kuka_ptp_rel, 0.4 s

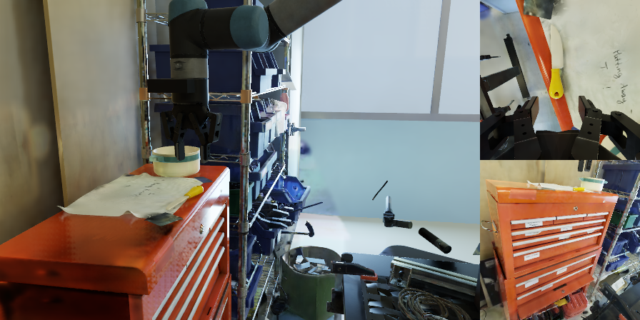R joints -188 -59 89 -120 -90 -87, 671 40 414, -1 0 -100, 98 -20 -1, 50. Camera 370 791 581, 25 -94 -22, -97 -25 0

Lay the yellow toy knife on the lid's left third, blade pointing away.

PTP_REL {A1 0.01, A2 0.01, A3 0.07, A4 -0.23, A5 -0.13, A6 -0.09}
GRIP(49.9)
